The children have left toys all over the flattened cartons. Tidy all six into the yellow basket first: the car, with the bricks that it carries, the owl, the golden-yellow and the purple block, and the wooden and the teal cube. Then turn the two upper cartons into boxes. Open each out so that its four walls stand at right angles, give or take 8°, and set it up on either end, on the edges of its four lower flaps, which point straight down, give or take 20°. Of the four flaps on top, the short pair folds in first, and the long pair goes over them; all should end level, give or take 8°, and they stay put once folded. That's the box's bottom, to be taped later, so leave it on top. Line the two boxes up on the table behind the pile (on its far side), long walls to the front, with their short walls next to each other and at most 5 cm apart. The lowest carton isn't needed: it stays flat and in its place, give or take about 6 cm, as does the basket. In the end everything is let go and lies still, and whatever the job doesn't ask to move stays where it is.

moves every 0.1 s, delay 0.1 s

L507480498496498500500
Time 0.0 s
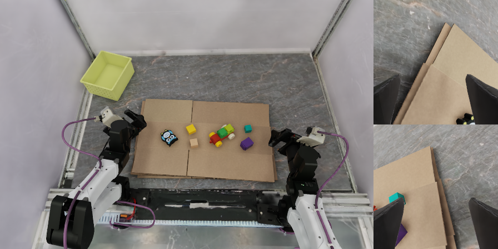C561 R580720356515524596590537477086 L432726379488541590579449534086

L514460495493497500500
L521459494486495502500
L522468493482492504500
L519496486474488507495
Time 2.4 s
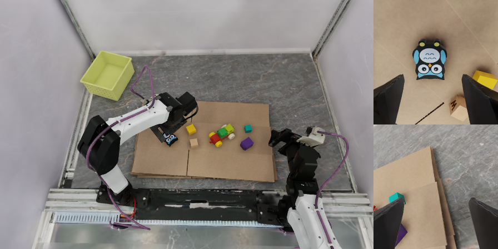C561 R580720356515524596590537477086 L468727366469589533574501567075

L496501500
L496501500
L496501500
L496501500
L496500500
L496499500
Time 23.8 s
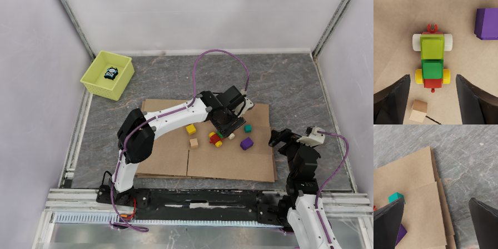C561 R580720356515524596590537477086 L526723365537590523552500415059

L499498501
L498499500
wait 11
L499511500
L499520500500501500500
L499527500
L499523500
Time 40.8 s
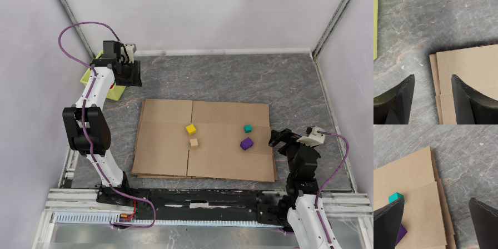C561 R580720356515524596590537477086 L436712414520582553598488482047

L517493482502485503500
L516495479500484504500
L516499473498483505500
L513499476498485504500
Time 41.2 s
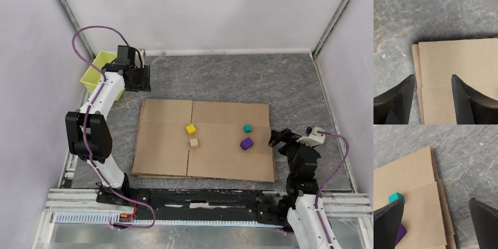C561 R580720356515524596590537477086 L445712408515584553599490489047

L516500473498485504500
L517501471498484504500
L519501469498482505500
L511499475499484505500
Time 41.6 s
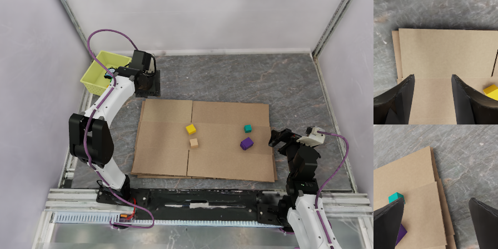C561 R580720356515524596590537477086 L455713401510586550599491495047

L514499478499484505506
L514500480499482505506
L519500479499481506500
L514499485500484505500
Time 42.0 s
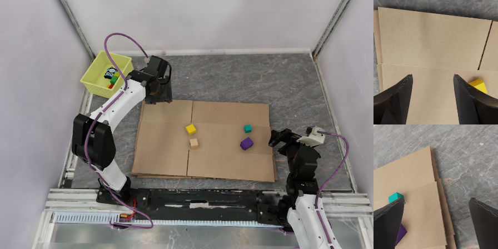C561 R580720356515524596590537477086 L465714394504588548600493503053

L515499486501484505500
L514499485501483505500
L519499482500482506500
L515498486501485506500
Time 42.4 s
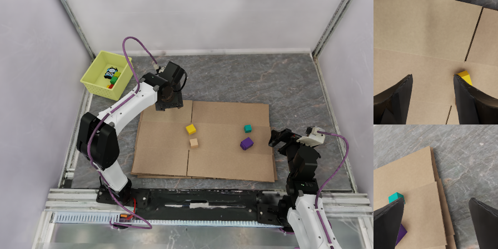C561 R580720356515524596590537477086 L472715388500589546599495510053

L515500485501484506500
L512502484501483506500
L514502484501483507500
L511501487502486506500
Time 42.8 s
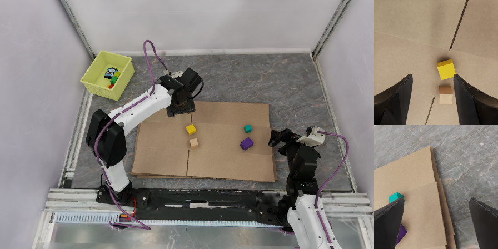C561 R580720356515524596590537477086 L484717380495590543598497519053

L505506491503488506500
L498509496504490505500
L494511501504491505500
L495513501504493506500
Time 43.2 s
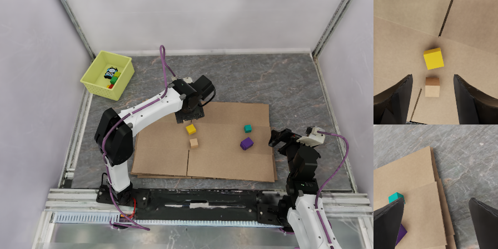C561 R580720356515524596590537477086 L490719375492591541597498524053

L495514500504494506500
L494515501504494506500
L493513502504495506500
L493512503505495505500
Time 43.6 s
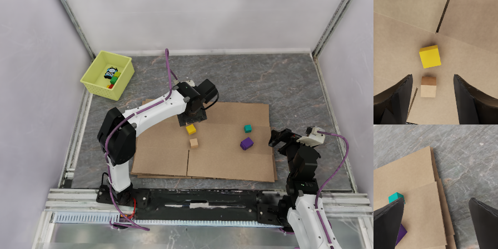C561 R580720356515524596590537477086 L492721374491591540597499525053

L493512503505495505500
L493512503505495506500
L492509504505495506500
L490507505505495506500
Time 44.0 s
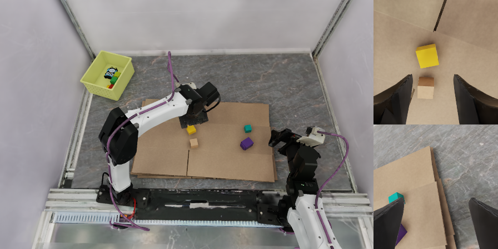C561 R580720356515524596590537477086 L494724373491591540597498526053

L489505506505496505500
L488504506505496505500
L488504506504496506500
L487503505504496506500
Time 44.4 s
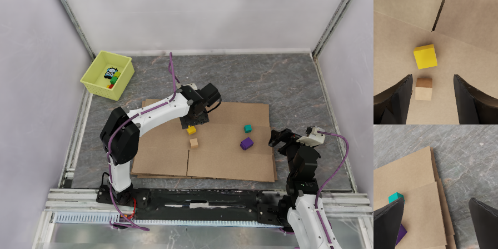C561 R580720356515524596590537477086 L494725373490591540596498526053

L488502505504496505500
L490502504503497505500
L493501502502498503500
L496499502
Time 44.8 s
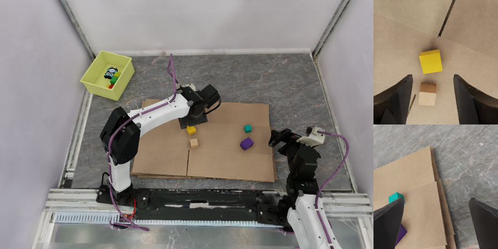C561 R580720356515524596590537477086 L492725374486589543596501529053

L498500500
hold
hold
hold
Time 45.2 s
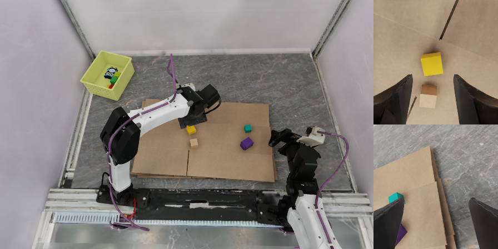C561 R580720356515524596590537477086 L491725375485589544595502530053

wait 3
L498506499499495500500
L498511499499489500500
L498519500499487500500
L497523500499488501500
L498521501500490500500
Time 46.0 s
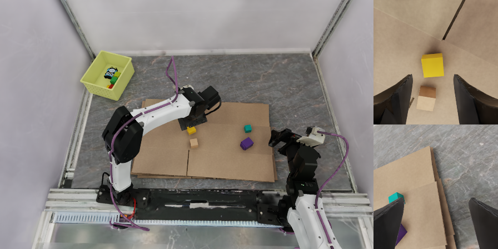C561 R580720356515524596590537477086 L491729374481589541593503537053

L499517502502493499500
L502512505503496498500
L504510506503498498500
L505509507503499498500
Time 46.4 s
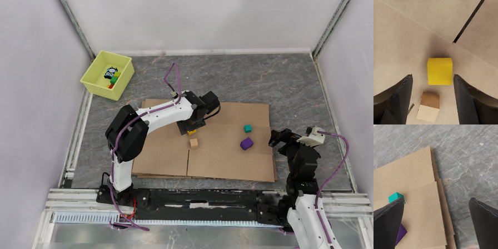C561 R580720356515524596590537477086 L489734372477589538590505542053

L505510507503499498500
L504510506503499499500
L504509506503499498500
L505505507503499498500
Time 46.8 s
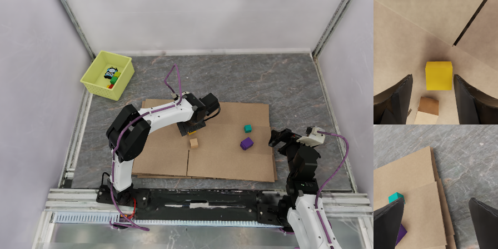C561 R580720356515524596590537477086 L489737373477589539590505543053

L504503506503499498500
L505500506503499498500
L504500506
L503500505
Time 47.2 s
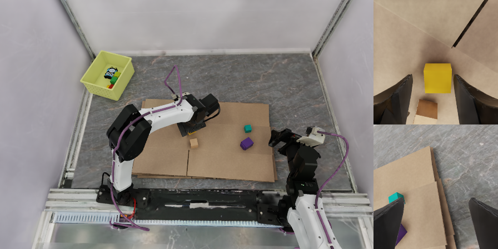C561 R580720356515524596590537477086 L489738373477589539590504543053

L503500505
L503500505
L502500503
L501501502
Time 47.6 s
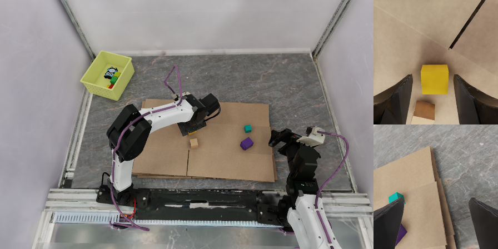C561 R580720356515524596590537477086 L490738374478589540590502544053

hold
hold
hold
hold
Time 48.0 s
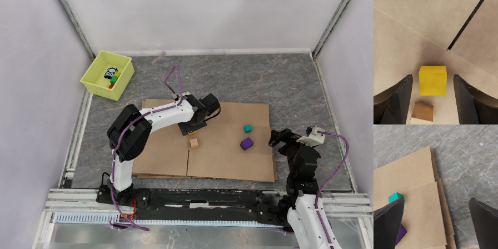C561 R580720356515524596590537477086 L490738374478589541590502544053

L500500500499500500460
L500500500499500500460
L500499500499500500460
L500499500499500500470
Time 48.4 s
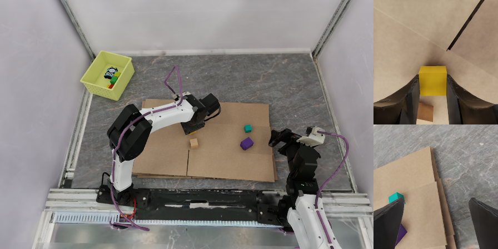C561 R580720356515524596590537477086 L490738374478589541590502544031

L500499500499500500470
L500499500500500500470
L495475504500502500490
L490451508501504500490
L485431512502507499490
